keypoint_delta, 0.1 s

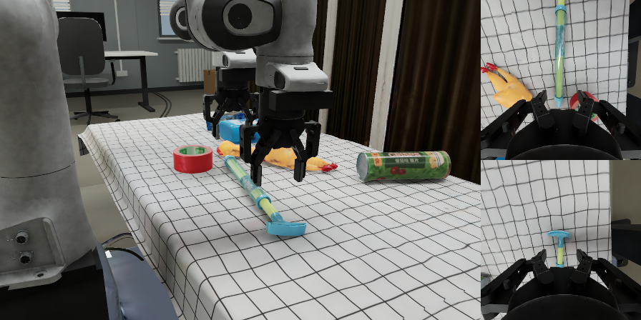R 66 233 610, -1 100 0, -95 -1 -31, 68. L -18 225 875, 0 100 -1, -95 0 -31, 68. Camera 337, 0 32 95, 100 -1 0

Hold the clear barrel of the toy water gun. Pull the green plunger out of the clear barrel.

R501504500498500498506502503 L503507497505500503495499501
